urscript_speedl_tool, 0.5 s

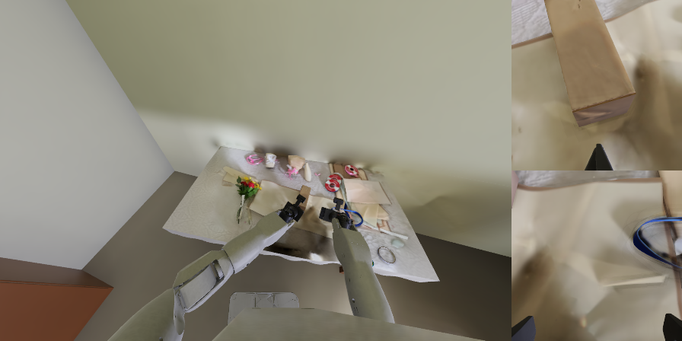R 437 805 370, 21 78 59, 94 0 -34, 82. L 252 803 404, 53 64 56, 73 -1 -68, 0. Base. Camera 909, 0 75 66, 100 0 0

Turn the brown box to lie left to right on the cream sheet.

speedl(in_tool([0.049, -0.128, 0.030, -0.08, -0.05, 0.08]), a=5) # right
rq_move(1) # right
speedl(in_tool([-0.032, -0.100, -0.100, 0.20, -0.05, -0.20]), a=5) # left
rq_move(225) # left
set_base([0.000, 0.000, 0.000])
